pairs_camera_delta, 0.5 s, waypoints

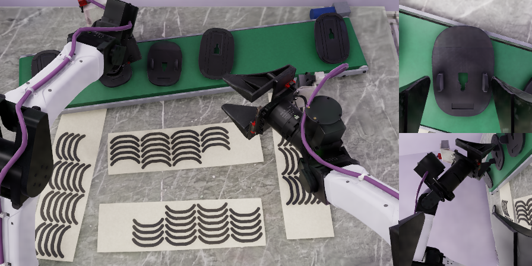R 61 -77 762, -64 -64 42, 2 53 85, 85. L -214 -173 936, -32 -27 91, 90 -39 20, 78. Camera 863, 2 -39 -92

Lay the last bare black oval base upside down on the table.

R: position x=+0 y=+0 z=+0 rotation rx=+0.0 ry=+0.1 rz=+0.0 grip=+1 | L: position x=+0 y=+7 z=+11 rotation rx=-0.8 ry=-0.4 rz=-0.2 grip=+1
